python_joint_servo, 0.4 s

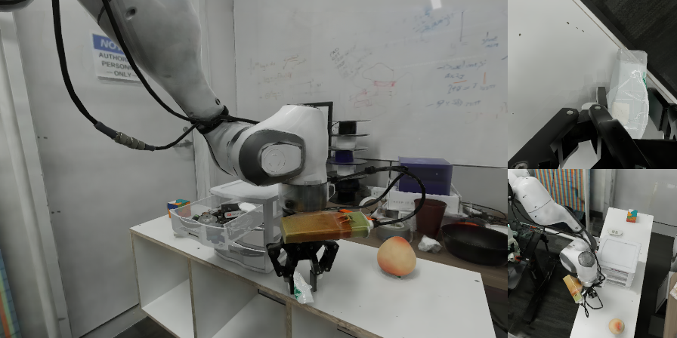R joints -4 38 -13 -105 13 142 -72, 617 -185 14, 0 0 -100, -72 69 0, 42. Camera 220 -402 335, 75 63 -18, 64 -77 -3
arm.servo_j([-0.076, 0.658, -0.228, -1.836, 0.230, 2.481, -1.252])
arm.gripper.move(0.042)

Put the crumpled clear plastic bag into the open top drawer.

arm.servo_j([-0.077, 0.659, -0.228, -1.833, 0.230, 2.476, -1.252])
arm.gripper.move(0.000)
